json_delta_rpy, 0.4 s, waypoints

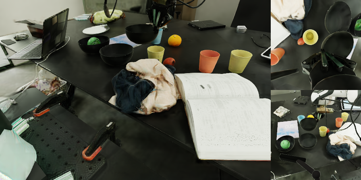R 710 131 143, 0 20 -98, 2 98 20, 3. Camera 53 -317 378, 60 54 -59, 65 -76 -2

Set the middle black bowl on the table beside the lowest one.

{"arm": {"position": {"x": 36.5, "y": -3.2, "z": -60.9}, "rotation": {"roll": -0.6, "pitch": -0.1, "yaw": -7.6}, "grip": 0.00}}
